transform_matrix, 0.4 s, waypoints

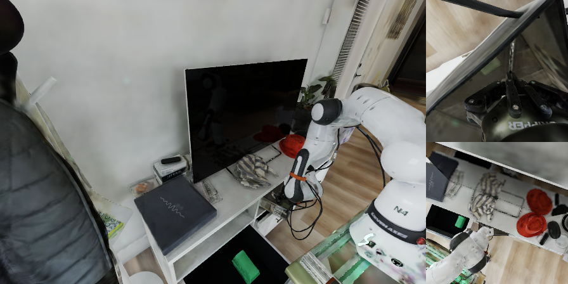R 417 -102 337, 21 6 -97, 22 97 11, 4. Camera -28 632 1222, 75 -41 -52, -47 -88 2
matrix: -0.951 0.223 0.215 0.417 0.240 0.969 0.057 -0.102 -0.195 0.106 -0.975 0.337; gripper: 0.004

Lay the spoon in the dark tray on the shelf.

matrix: -0.952 0.222 0.211 0.419 0.238 0.970 0.052 -0.100 -0.194 0.100 -0.976 0.326; gripper: 0.000
